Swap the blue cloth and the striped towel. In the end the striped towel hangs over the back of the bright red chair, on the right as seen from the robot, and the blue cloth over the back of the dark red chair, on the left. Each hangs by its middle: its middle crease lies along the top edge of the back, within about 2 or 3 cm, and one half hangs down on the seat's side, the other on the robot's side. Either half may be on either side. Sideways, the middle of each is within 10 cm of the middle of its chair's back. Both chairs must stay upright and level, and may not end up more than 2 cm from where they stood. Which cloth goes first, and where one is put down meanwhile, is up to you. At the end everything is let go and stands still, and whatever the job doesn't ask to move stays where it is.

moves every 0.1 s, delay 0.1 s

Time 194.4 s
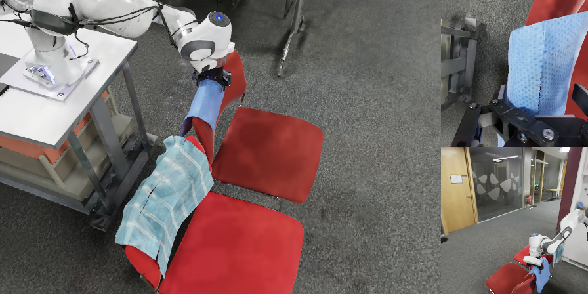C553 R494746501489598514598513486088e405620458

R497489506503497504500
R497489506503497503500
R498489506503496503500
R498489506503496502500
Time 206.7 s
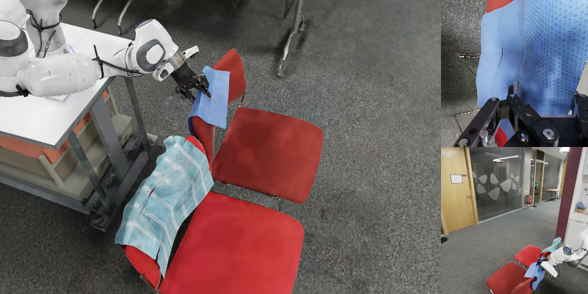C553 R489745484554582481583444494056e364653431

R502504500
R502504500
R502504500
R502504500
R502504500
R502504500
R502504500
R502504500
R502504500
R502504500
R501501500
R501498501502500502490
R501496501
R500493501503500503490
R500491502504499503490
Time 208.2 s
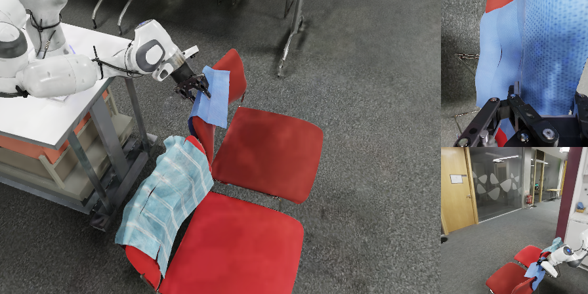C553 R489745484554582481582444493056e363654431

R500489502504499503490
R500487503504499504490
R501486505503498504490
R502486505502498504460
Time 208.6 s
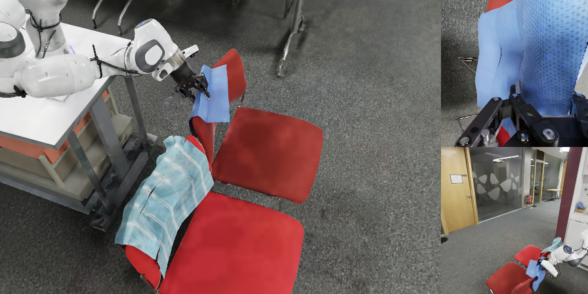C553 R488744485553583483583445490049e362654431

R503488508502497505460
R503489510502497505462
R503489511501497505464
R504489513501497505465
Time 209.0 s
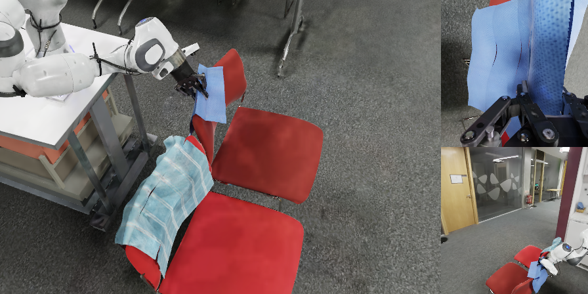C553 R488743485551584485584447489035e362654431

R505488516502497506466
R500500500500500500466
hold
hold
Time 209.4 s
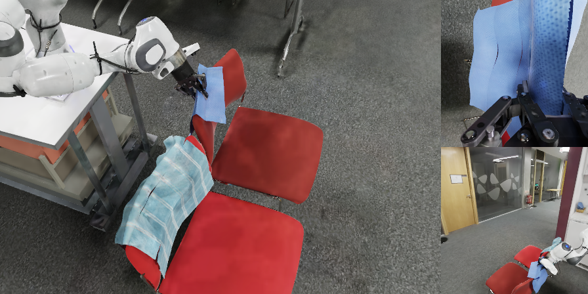C553 R488743485550585486585448489034e362653431

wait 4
R503500500500500502490
R505500500
R506499499
R508499499500500503490
R509499499501500504490
R511499499501500505490
R512498498501500506514e520489502
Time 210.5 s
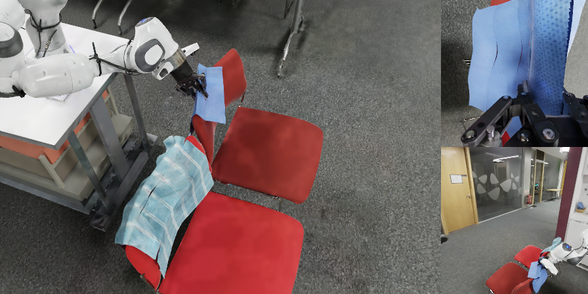C553 R488743485551585486584447488033e361654431

R514498498501500506506e523487503
R516498498500500506512
R516497498500500506506
R515495499499499506511
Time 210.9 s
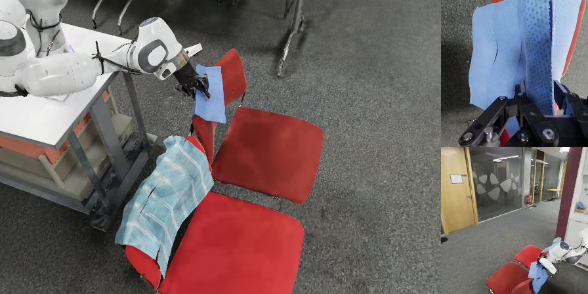C553 R489744485548587487586451486043e364653431

R513494498499498506506
R512493498499498506510
R510493499499498506505e520481504
R509493498498498505500e518482504
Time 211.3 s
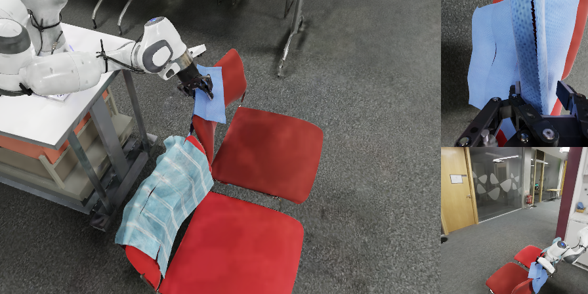C553 R491744484544589488587454485055e367652432

R507493499498498504500
R507492499498498503500
R507492499498498502500
R507492499498498502500
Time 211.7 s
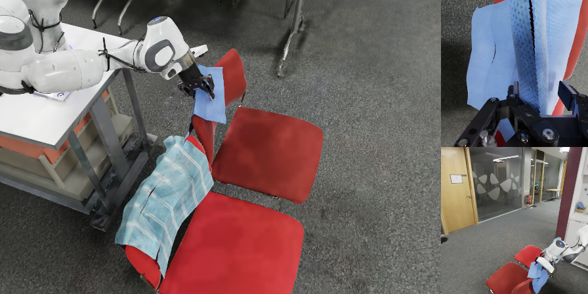C553 R491745484542590488589456485057e369651432

R507492499
R507492499
R507491499
R507491499
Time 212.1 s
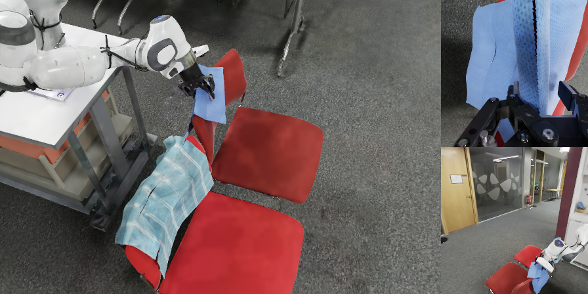C553 R491745485540591487590459487057e371649433

R507491499
R507491499
R509492498500500501500
R511492498501500504500
R512493497501500507507
R514493497501500508507
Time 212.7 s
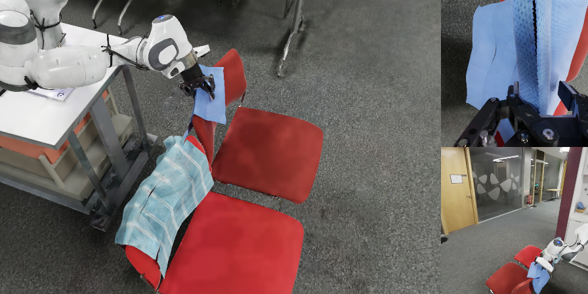C553 R491745485536592488592462486058e372648433

R516494497501500508513e525487508
R516496497501500509507e526486509
R518496496501501508513
R517498496501500509507
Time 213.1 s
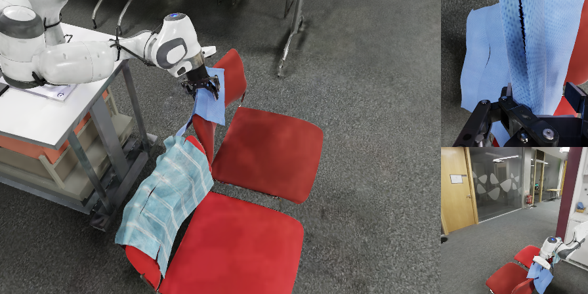C553 R492745484526596489595473485073e378646435

R517497496502500508515
R513498496502500508508e522492510
R512498496502501508506e521492510
R508498496502501509500
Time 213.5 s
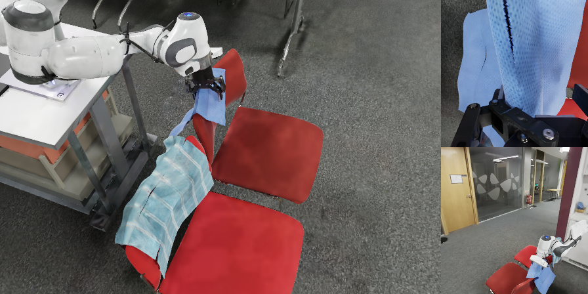C553 R493746484515598491597484484088e384644437

R509498496501501509500
R509498496501500509500
R510497496501500505500
R511497496
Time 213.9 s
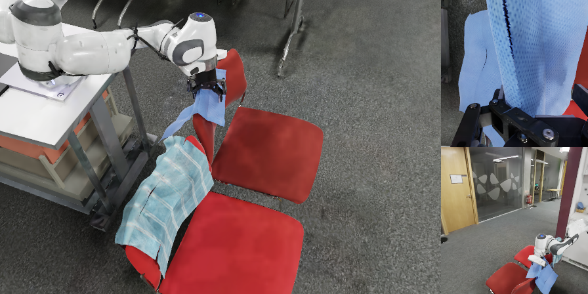C553 R492747485504600493598495483088e388643439

R511496495
R511496495
R511496495e504497503
R511496495e504497503
R511496495
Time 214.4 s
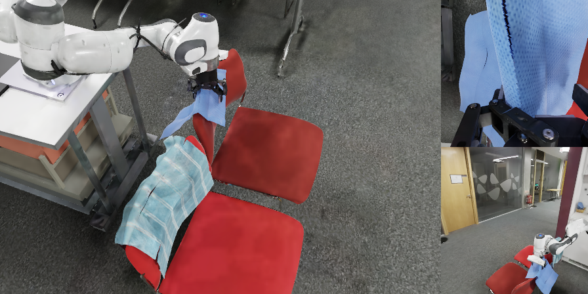C553 R492747485502600493599497483088e390643440

R511496495
R511496495
R510498495501500502500
R509499495501500507500
R507500496502501511500
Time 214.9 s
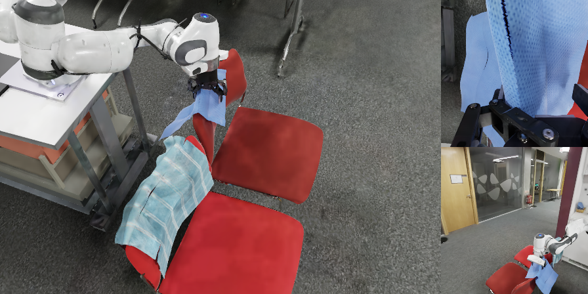C553 R492747485500600494599499483088e390643441

R507501495502501513500
R506502495502501513500
R506502495503501513500e527501518
R505504495503501513500e527502518
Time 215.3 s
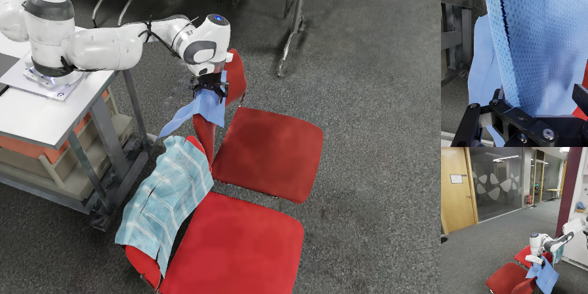C553 R491747485486599495598513482088e396643444

R504505495503501514500
R506505494502501510500
R507504494501501506500
R508504493
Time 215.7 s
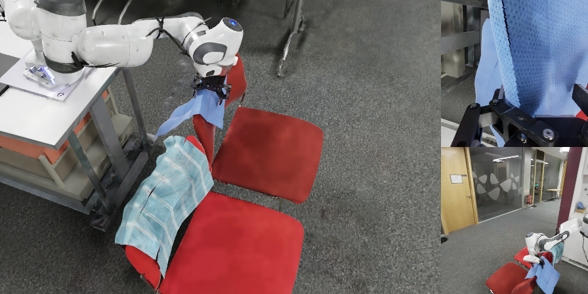C553 R490747485473596498595526482088e402643448

R508504493
R508504493
R508504493
R508504493
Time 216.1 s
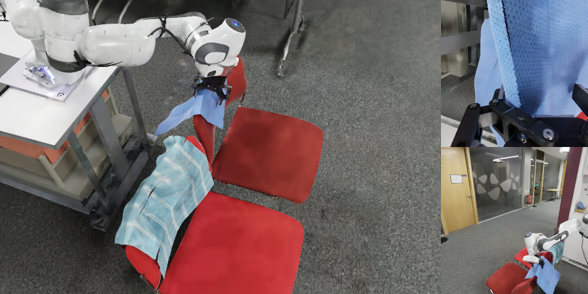C553 R490747485471596498594528482088e403643449

R508504493
R505502496
R502501498500502501500
R500500499
R498500499500502503500
R497499499501502507500
R496500499502502512500
R494501497503502516500
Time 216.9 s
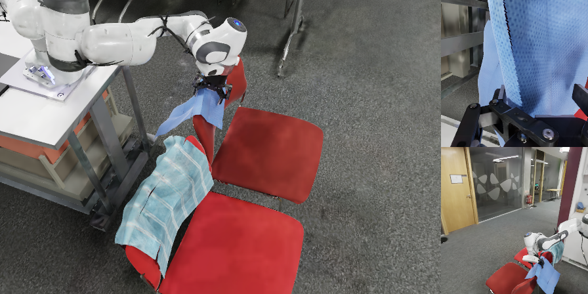C553 R490746486469595499594530481088e405643450

R492504496503501519500e528507526
R491507495504501520500e530511529
R489509493504501521500
R489508491503501520500
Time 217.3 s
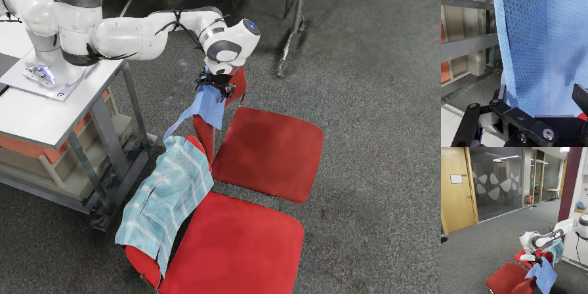C553 R491744488456590502588543481088e412644457

R490507491503501519500
R491508491503502517500
R491510492504502516500
R490511492504502516500
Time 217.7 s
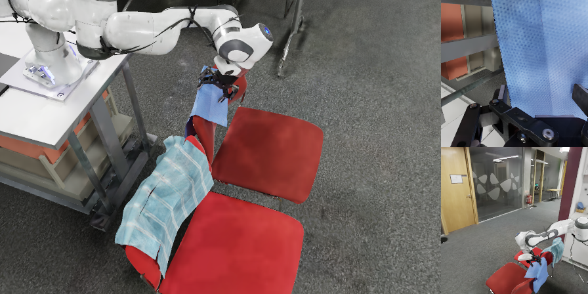C553 R491741487444583503581555481088e419646466

R490511491504502516500
R491511491504502515500
R491511491503502514500
R490513492502503511500
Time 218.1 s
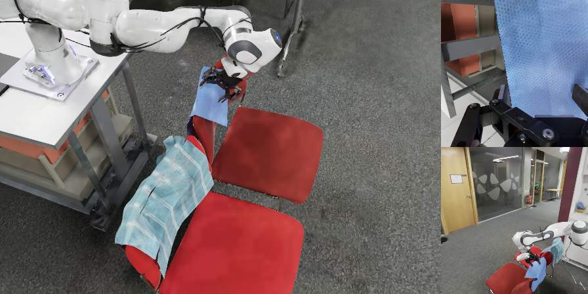C553 R492739487436577505575564483088e425651476

R489515492502503509500
R487516492501501507500
R487517493501500506500
R486517494500499505500
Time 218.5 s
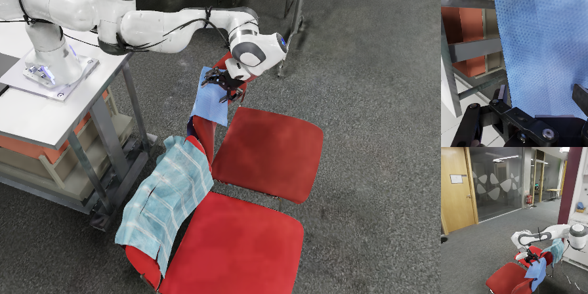C553 R493739486433574508572567482088e427655482

R489515497500499504500e501509503
R493510500
R497503500
R501497503
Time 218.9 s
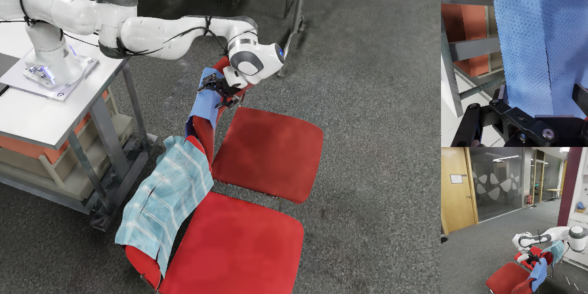C553 R489744484430571509569570482088e427658482

R502496505
R502496506
R502496506
R502496505
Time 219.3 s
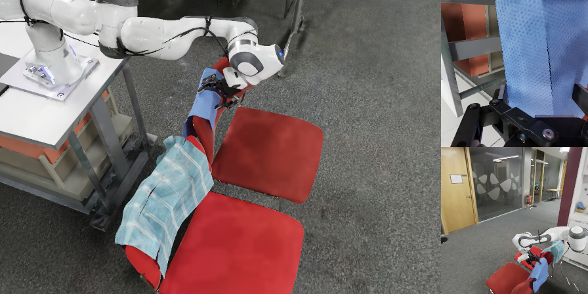C553 R489744484430571509569570482088e427659482

R501497505
R501498506
R500499506
R499500505
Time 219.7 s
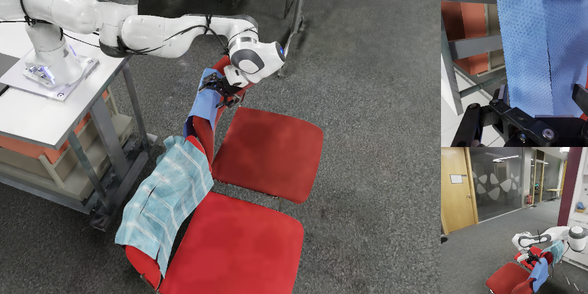C553 R490743484430571508569570482088e428658483

R498500503
R498500502
hold
R499500497
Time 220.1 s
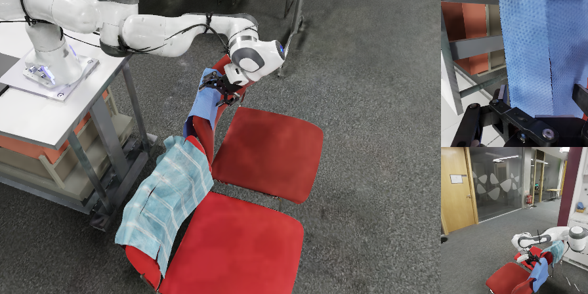C553 R490743486430571507569570483088e428658483

R499500494
R499500493
R499500493
R503494494499502496500
R507488495499502492500
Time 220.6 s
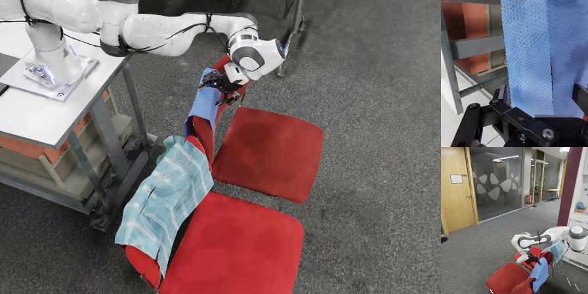C553 R490743487430571506569570484088e428657483

R509482494499503487500
R509479491499503484500
R503478486498503480500
R498479485496502476500
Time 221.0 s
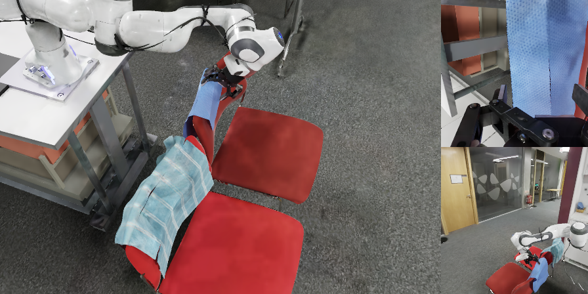C553 R494738489437578505576563485088e424651476

R493481485495502474500
R489482484493501472500
R487484486493500471500
R486485488492500471500
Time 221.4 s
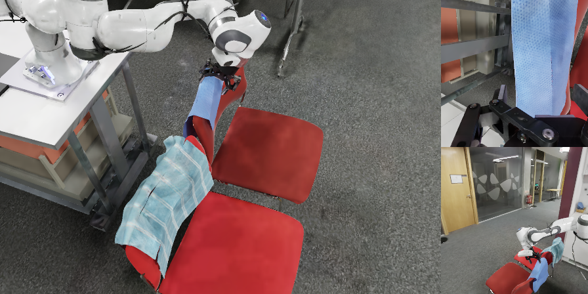C553 R494733489456589504588545483088e413641459

R486486490492500470500e432466453
R486486491493500470500e432469460
R486486491493500469500
R485486491493501469500
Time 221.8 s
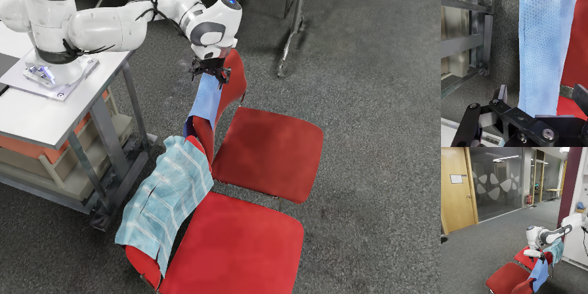C553 R489731489479598499596521484088e397634446

R486486491493501469500
R487486493494501468500
R488487494495501468500
R488487495495501468500
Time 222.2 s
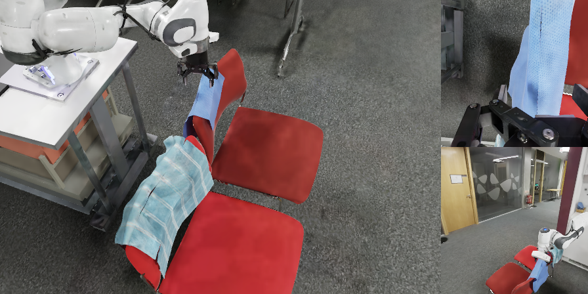C553 R483731489505600493599494485088e381629439

R487492496496501469500
R486496496496501469500
R486501497496501469500
R486502498497500469500e440536485
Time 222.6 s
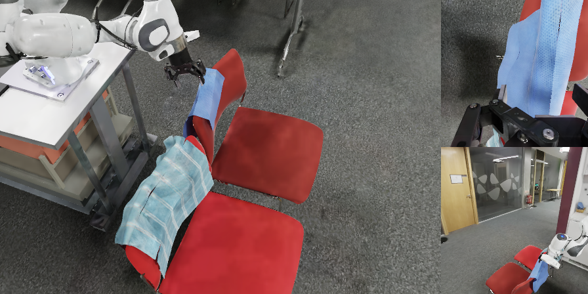C553 R477733489531594488594468487088e367628435

R494496498499500476500e448543486
R500496499501501479500
R508495499502502480500
R511497497501502481500e456564493
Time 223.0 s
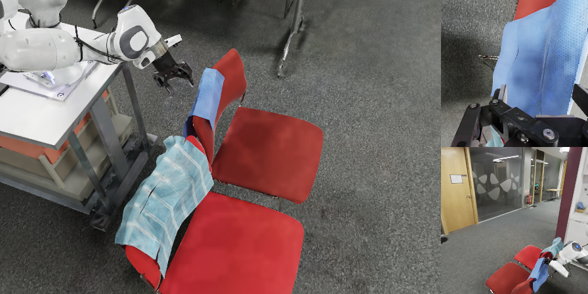C553 R470738490548586485587451492088e356634432

R512494497502502485500e459564496
R513493495502503486500
R515492493502503487500
R515493491500503488500e466556503
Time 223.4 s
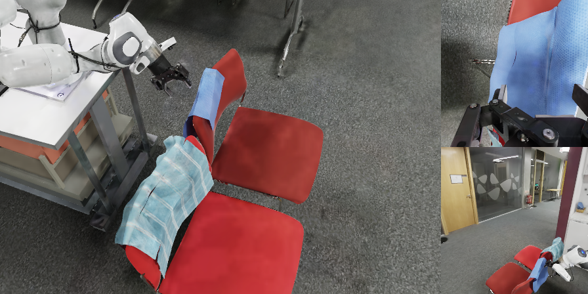C553 R469741491556582485582443492088e349645431

R514493490500503489500e468552505
R514493490499502489500
R514493490499502489500
R514490488499502490500
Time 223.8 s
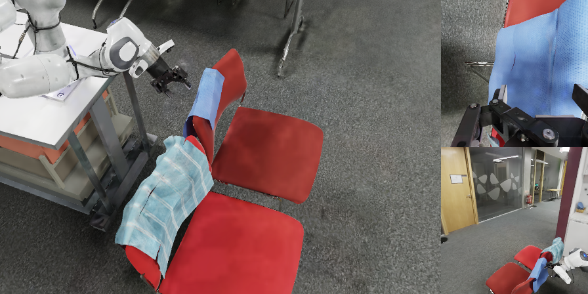C553 R469744492560579486578439491088e345653431

R515487488499502491500e479528506
R515485487499502492500e482524505
R515484486499502493500
R515484486499502493500
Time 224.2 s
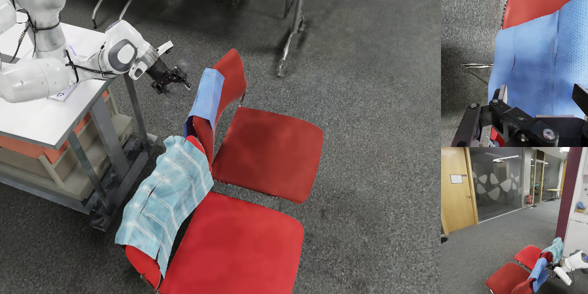C553 R469745493562577486577437491088e342657431

R514484486499503494500
R513486487499502494500
R510490491500502496500
R507495496
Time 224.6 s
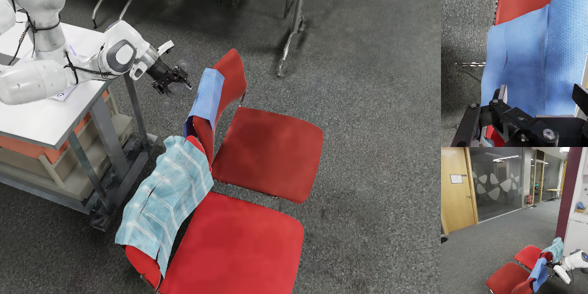C553 R471742490565574484574433491088e339660432

R504498499
R502500501
hold
hold
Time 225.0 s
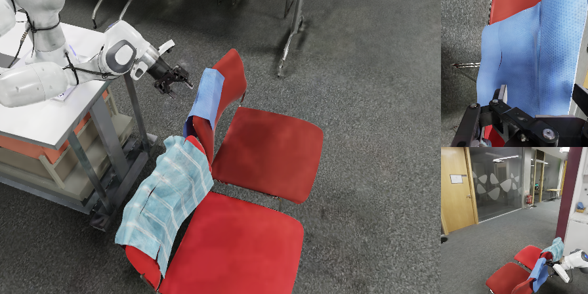C553 R472741489566573484573432489088e338663432

hold
hold
hold
hold
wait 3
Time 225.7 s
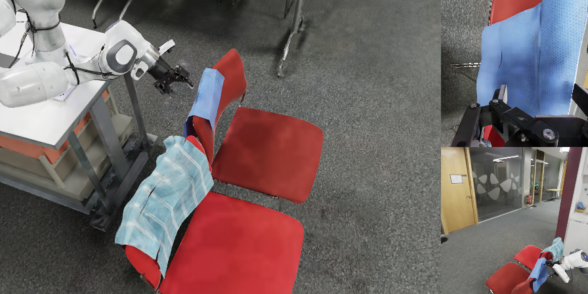C553 R473741490566573484573432490088e338663432

R499500498
R499500499
hold
hold
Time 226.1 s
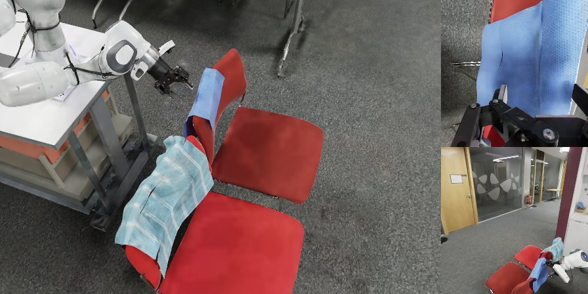C553 R472741489566573484573432491088e339662432

hold
hold
R503505499501500501500
R505510497501500502500
R508513497
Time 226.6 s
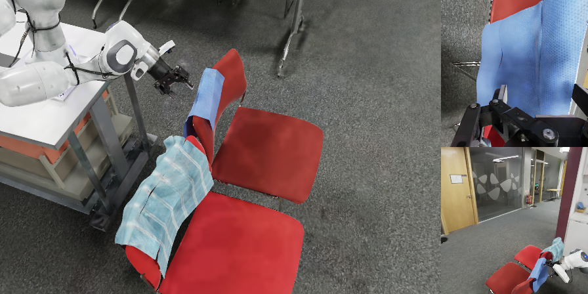C553 R473742489566573483573432490088e339662432

R510516498
R510515500
R509514501
R509511502
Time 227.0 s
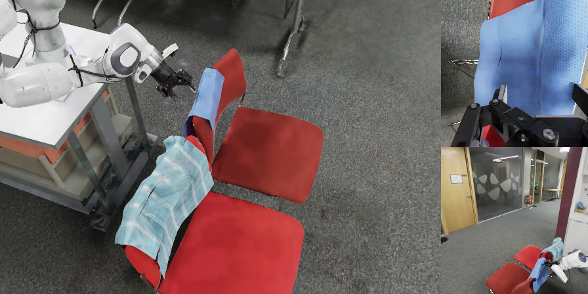C553 R475744487565574482574433491088e342662432

R508510503503499501500
R508507504503499501500
R509506504504499501500
R509504504504499501500
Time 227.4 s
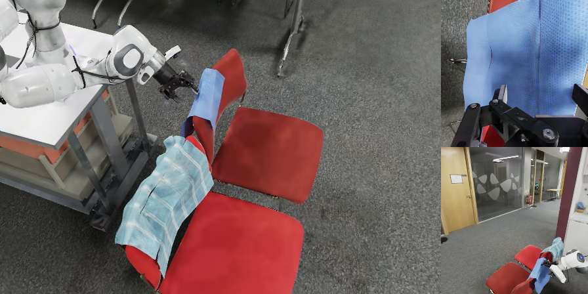C553 R477745486565574482574433492088e345662431

R509502504504500501500
R510502504503500501500e507506500
R509502504503499501500e507506500
R509503504503499501500
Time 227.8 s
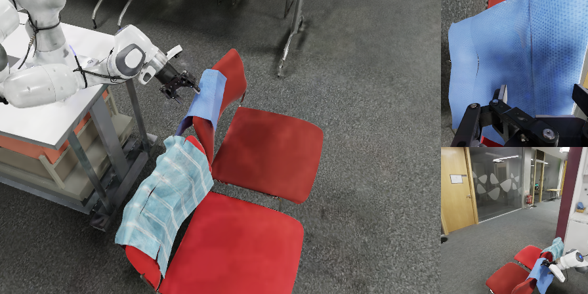C553 R479745487565574482574433491088e346662431

R508504503503500501500
R507506503503500501500
R507507503503500501500
R507507503503500501500
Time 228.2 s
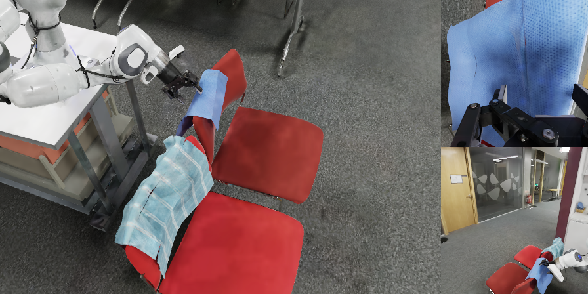C553 R481745487565574482574433492088e348662431

R507507503503500501500
R505507504504500501500
R504506504504500501500
R503506504504500501500e501508501
